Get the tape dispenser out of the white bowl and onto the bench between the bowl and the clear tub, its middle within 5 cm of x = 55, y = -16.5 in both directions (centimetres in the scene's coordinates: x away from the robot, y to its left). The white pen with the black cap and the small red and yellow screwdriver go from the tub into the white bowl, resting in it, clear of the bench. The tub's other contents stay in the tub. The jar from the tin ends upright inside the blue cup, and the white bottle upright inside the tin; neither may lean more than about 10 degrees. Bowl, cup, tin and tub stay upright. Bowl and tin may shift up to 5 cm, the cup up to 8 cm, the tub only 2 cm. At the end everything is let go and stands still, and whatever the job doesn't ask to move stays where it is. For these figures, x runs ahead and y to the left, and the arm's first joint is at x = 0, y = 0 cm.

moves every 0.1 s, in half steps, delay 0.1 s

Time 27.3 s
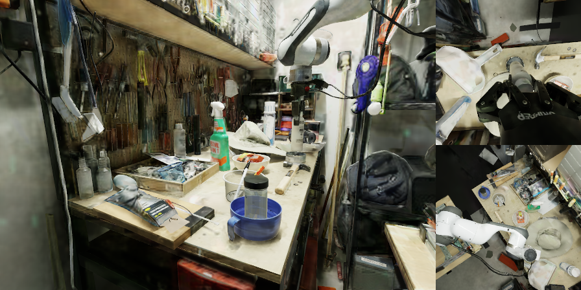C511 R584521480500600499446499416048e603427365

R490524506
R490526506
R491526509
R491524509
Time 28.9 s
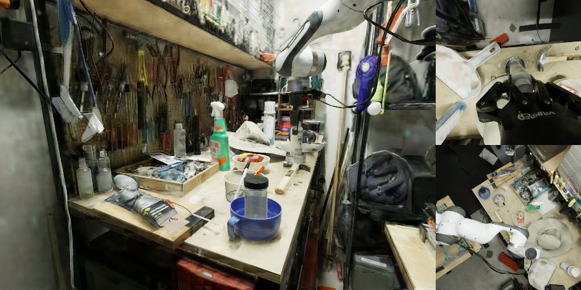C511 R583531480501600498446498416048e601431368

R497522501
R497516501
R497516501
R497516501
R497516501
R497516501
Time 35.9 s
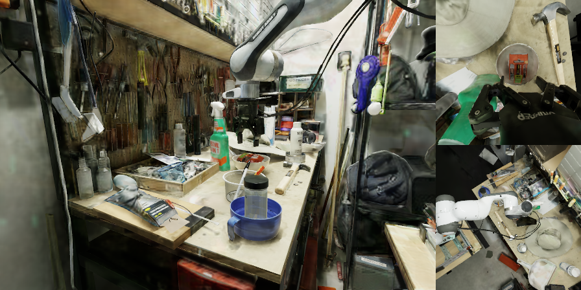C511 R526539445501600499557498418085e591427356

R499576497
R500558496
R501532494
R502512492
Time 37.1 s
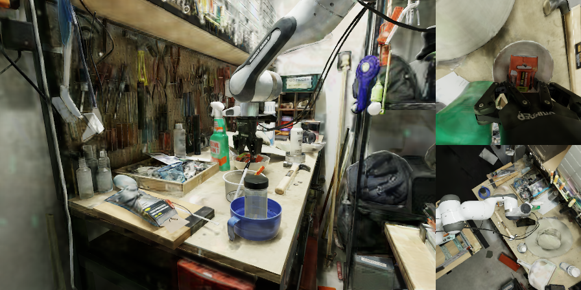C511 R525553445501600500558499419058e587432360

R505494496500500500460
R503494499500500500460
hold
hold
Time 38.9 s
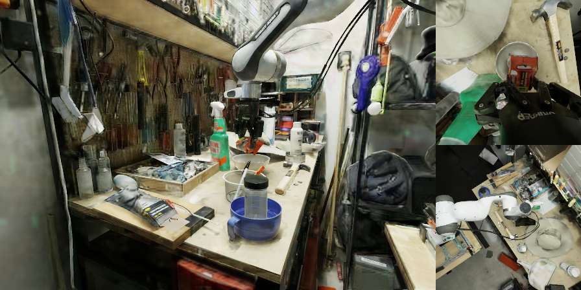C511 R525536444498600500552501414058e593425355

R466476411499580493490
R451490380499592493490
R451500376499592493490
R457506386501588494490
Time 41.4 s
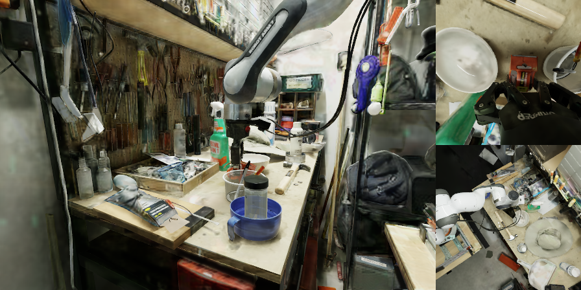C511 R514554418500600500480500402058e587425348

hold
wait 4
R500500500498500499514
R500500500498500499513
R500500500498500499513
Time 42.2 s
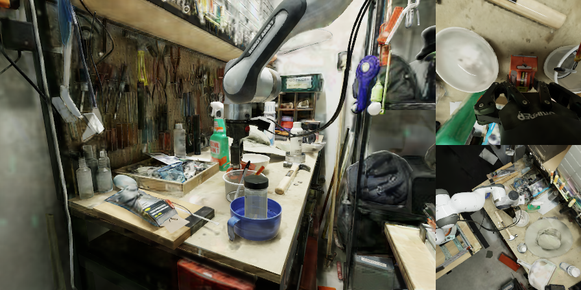C511 R514553419500600500480500402058e587425348

R501500498498500499507
R504500497
R504500497
R504500497
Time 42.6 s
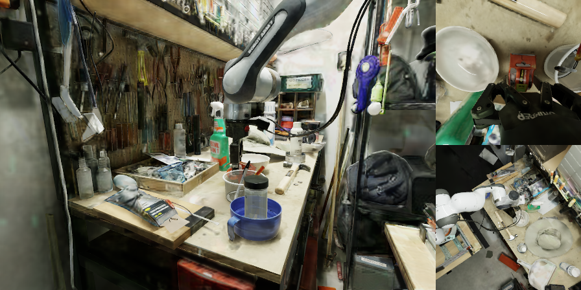C511 R514553419500600500480500402071e587426348

hold
hold
hold
hold
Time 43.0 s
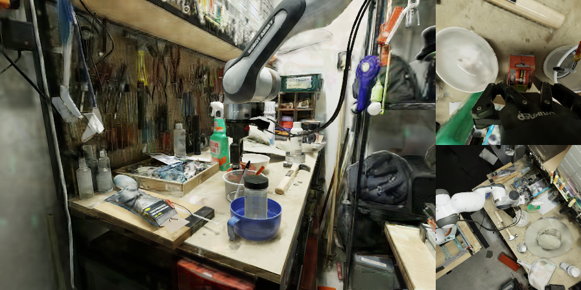C511 R514553419500600500480500402071e587426348

R502472501
R502446501
R502410501500514500500
R504382497502528501500
R506388492502550501500
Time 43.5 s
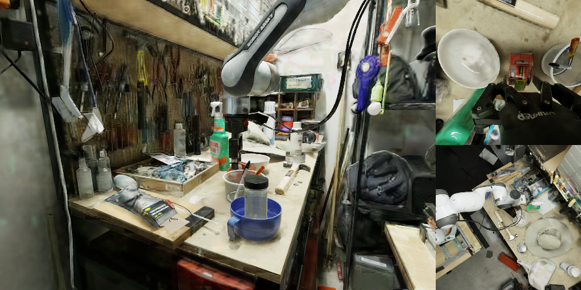C511 R513547420500600499477499403071e588424347

R509404487503564499500
R512436473503578499500
R513458464502584496500
R515478451502594496460
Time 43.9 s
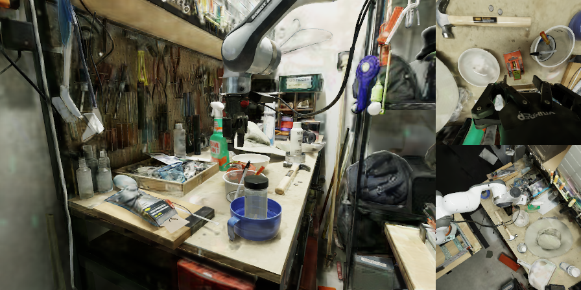C511 R513534419499600498451498413071e593420344

R520486442502602496460
R523492431503606495460
R526494426505608496470
R528496422504608497479
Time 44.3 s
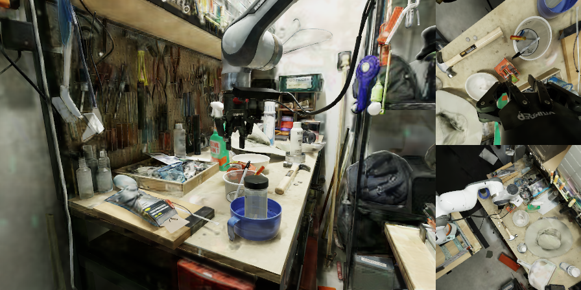C511 R512532412500600497412499453044e595418340

R527498424505610498489
R525500432507608499500
R526504439507606499500
R523510444506588501500
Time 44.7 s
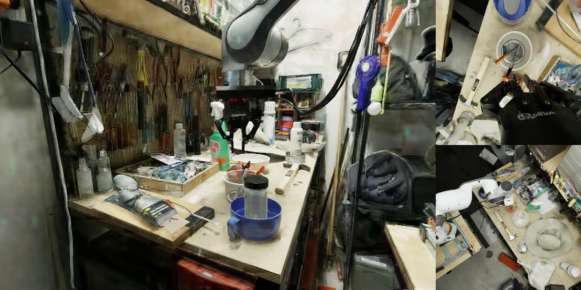C511 R513532401501600497400501508028e598416337

R523516449506570501500
R521526461506542501500
R519534469506524501500
R518528480506510501500
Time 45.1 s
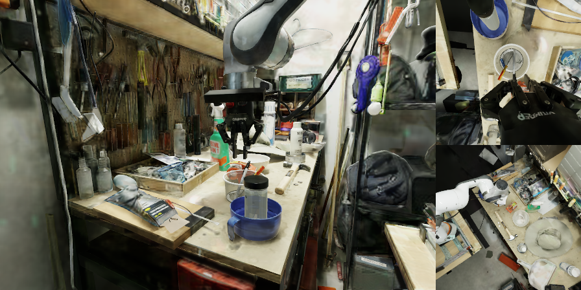C511 R514535395501600497409502541028e600415335

R516516488506504501500
R511508492506502501500
R509502496506502501500
R509502496506500501500
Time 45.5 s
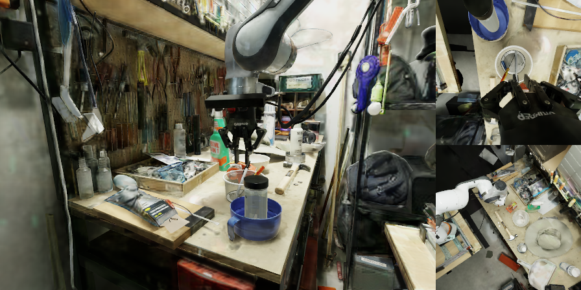C511 R515537393501600497410502544028e600415334

R509502496506500501500
R508500493
R506498492
R505496496
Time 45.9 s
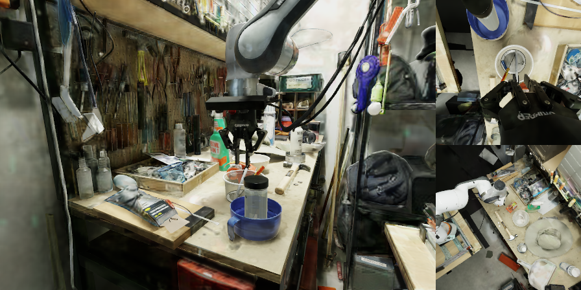C511 R516538393501600499410501544028e601414334

R503496499
hold
hold
hold
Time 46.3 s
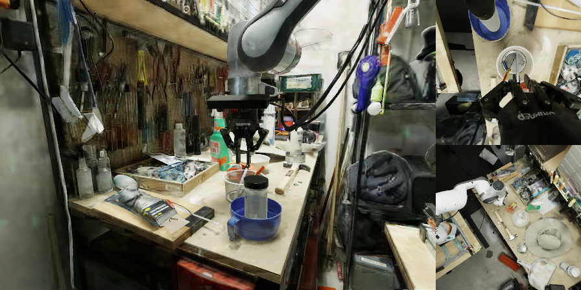C511 R516537392500600500410500544028e602414334

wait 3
R496508503
R495512502500498500500
R493516501
R490520502500496500500
R487524500500494500500
R487524500500492500500
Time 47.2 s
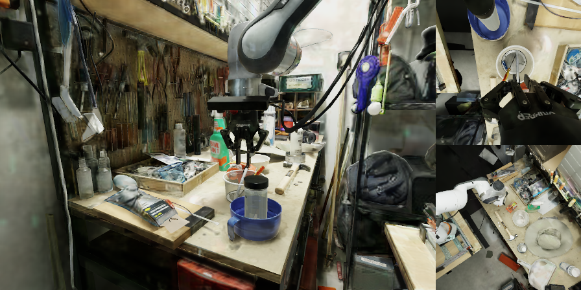C511 R516538393500600500410500544028e602414334

R487526500500492500500
R489526499500494500500
R491522500498494499500
R492522498497494501500
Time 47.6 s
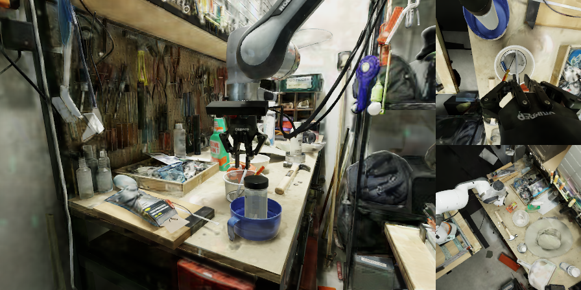C511 R515541393500600501410500543028e600415334

R492524498497494501500
R492522498497494501500
R492524498497494501500
R490524497497494501500
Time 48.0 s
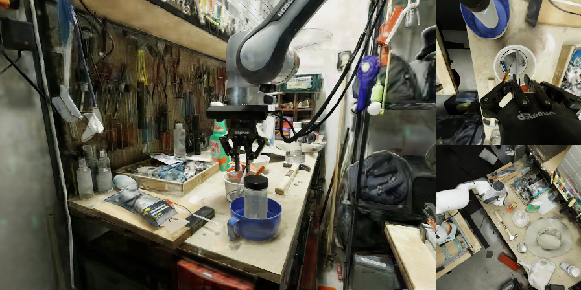C511 R516543393501600501410500543028e599415335

R490522497497494501500
R490522497496494503500
R490524497496494503500
R491522495496496503500
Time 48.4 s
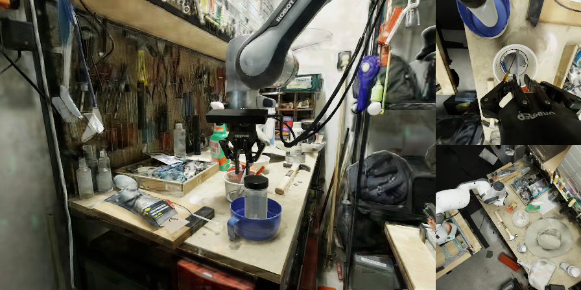C511 R515546393501600501410500543028e597416335

R493524496
R493524496496496503500
R493522496496496503500
R494518494496496503500
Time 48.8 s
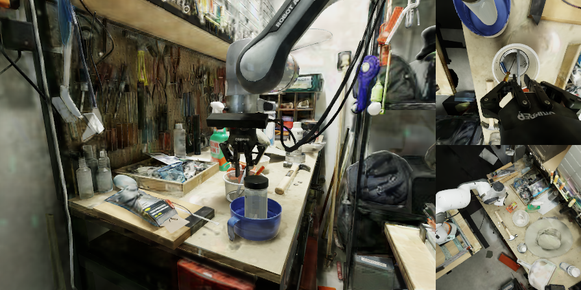C511 R516548393501600502410500543028e596416335

R494514494495496502500
R494510494495496502500
R493508496495496502500
R493508496495496502472
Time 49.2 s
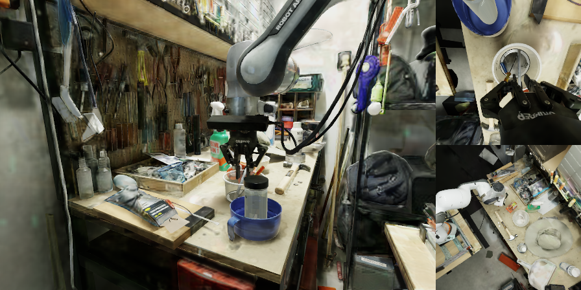C511 R516549393501600502410500543028e596417336

R493508496496496503472
R493506496496496503476
R494504499497498501486
R497502501497500501493
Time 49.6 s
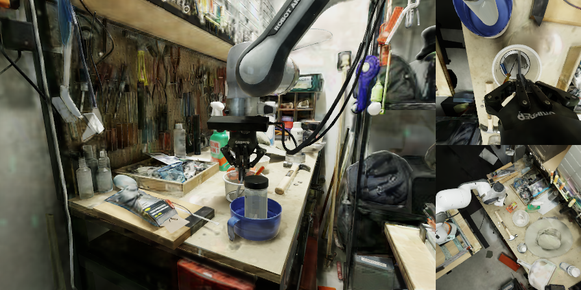C511 R516550392501600501409500541007e595417336

R497502501500500500493
R497502501500500500493
R497502501
R497502501
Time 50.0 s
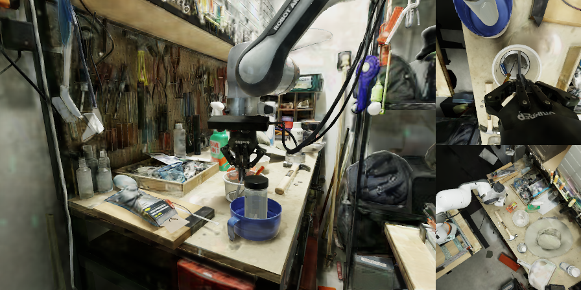C511 R515550392500600500409500541007e595417336

R497502501
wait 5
R499478502
R499454502
R502418501
R505384498
R513374500498502499493
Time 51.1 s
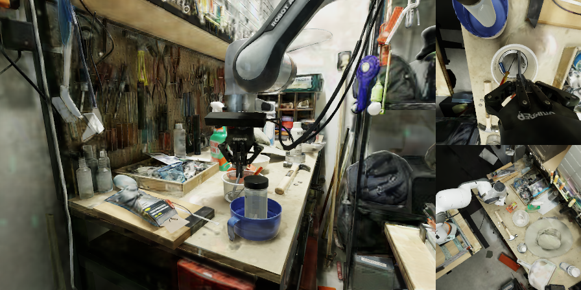C511 R514547393500600500409500541007e595417336

R520378504497502501493
R539408541496504500493
R555436579493506501493
R567462620491506500493
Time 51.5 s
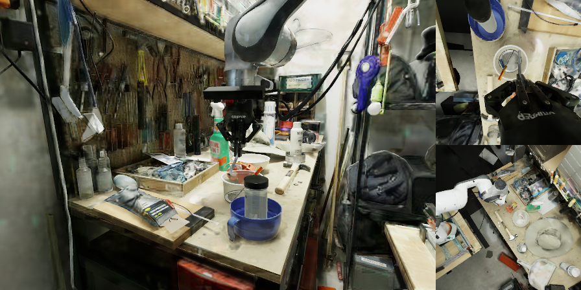C511 R513532396498600498409499542007e602414334

R572480645490506502493
R568490657489506503493
R562496660487506502493
R554498658487504502493
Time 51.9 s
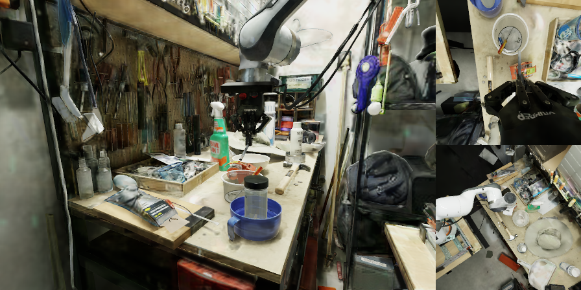C511 R524529417495600494411498546007e601416340

R549496658488504501493
R542504643488504501493
R535512625488504501493
R524534595491502500493
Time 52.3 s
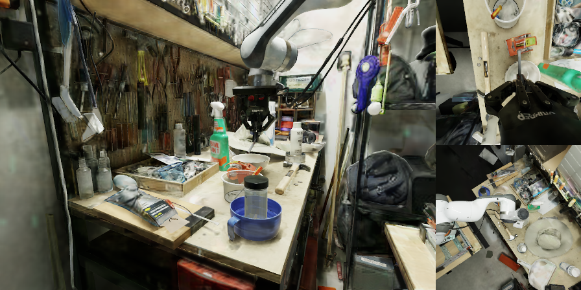C511 R533531440493599489413499549007e595422350

R516550572
R509566543
R501572523
R497558514
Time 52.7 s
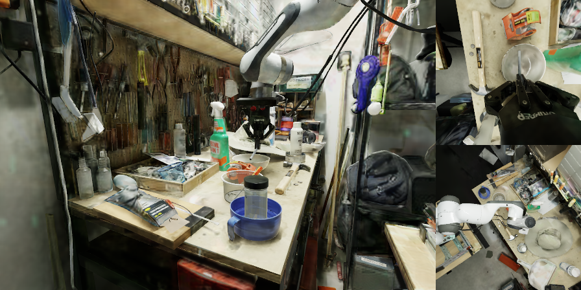C511 R536542450493599486413501549007e590430359

R497540510
R499512511
R499490511
R500480509
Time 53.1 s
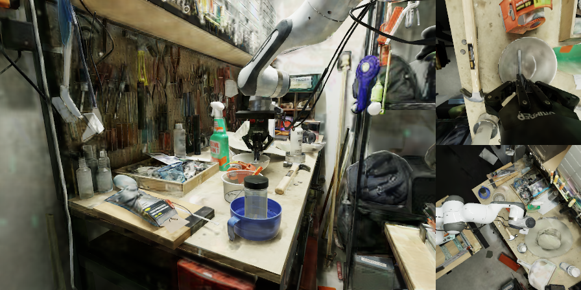C511 R536551451494599485413502549007e586434362

R499480506
R500480504
R500480504
R502484501
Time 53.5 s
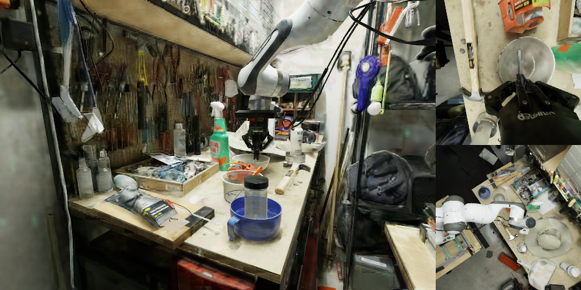C511 R535551451493599486413501549008e586434362

R504486497
R503490495
R504494493
R505496491
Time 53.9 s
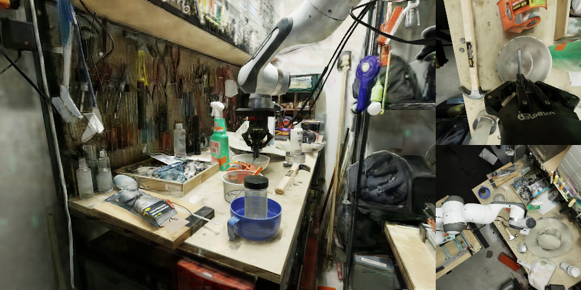C511 R535549453493599487413500549008e587434362

R505500491
R505502491
R505502491
R504500493
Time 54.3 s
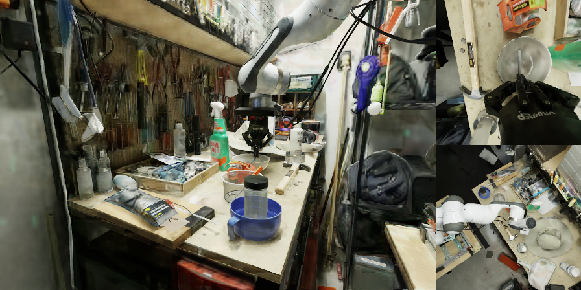C511 R535548452492599487413500549008e587434362

R502500496
hold
hold
hold
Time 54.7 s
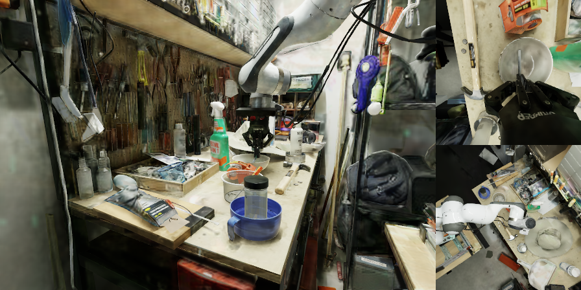C511 R536549452493599486413500549008e587433362

hold
R500500500500500500521
R500500500500500500521
R500500500500500500520
R500500500500500500511
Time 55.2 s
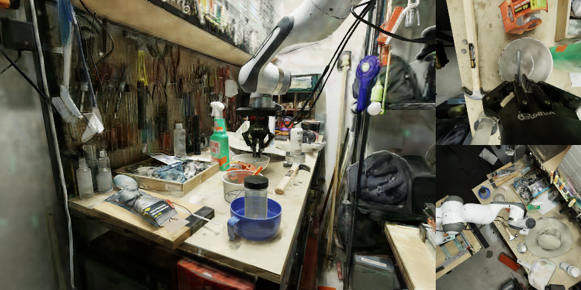C511 R536549452493599486413500549022e587433362

hold
hold
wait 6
R500474500
R500450500
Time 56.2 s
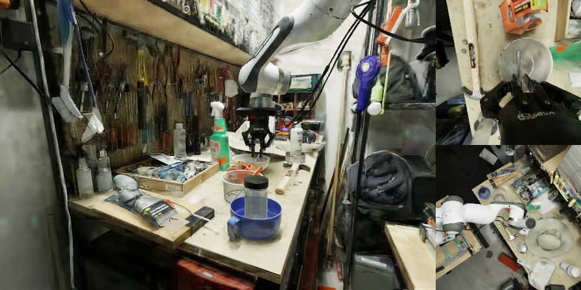C511 R536548452493599486413500549029e588433362

R500422500503502499500
R503404504504506497500
R500414479506514494500
R493430453506520492500
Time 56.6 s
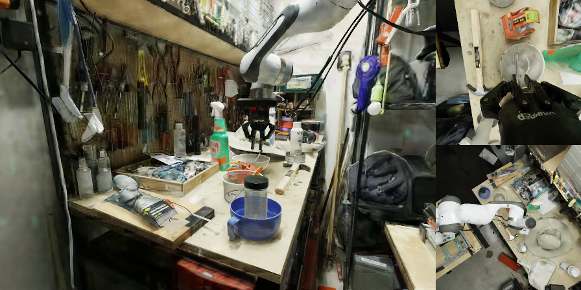C511 R535538451491599486413499549029e590429359

R482462402508526489500
R475486360509530487500
R472498333511534488500
R471502321512534491500
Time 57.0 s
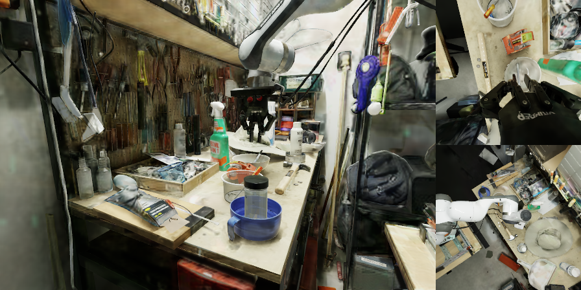C511 R531531437494599489418502557029e595422350

R477500319513536493500
R480498321514536494500
R481498336514534496500
R482498352514532496500
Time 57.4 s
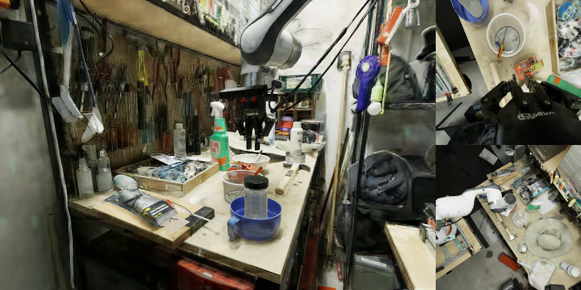C511 R525532410499600493428504569029e602415338

R485508383513528498500
R486520411512526499500
R492532448509518500500
R494540474508514502500
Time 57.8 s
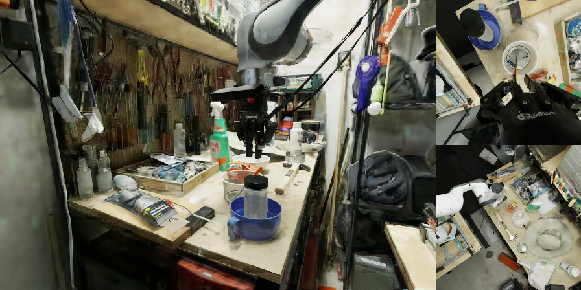C511 R523533391501600497435503576029e609412332

R495530497505510503500
R494518508505508503500
R489508512505506503500
R486506513506506501500
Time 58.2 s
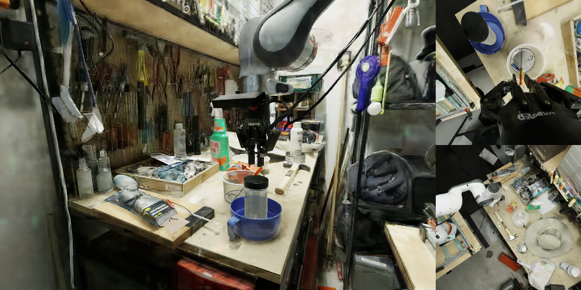C511 R524537386501600497437503578029e610411331

R489504512506506501500
R489504512506506501500
R490506510504506500500
R492506507
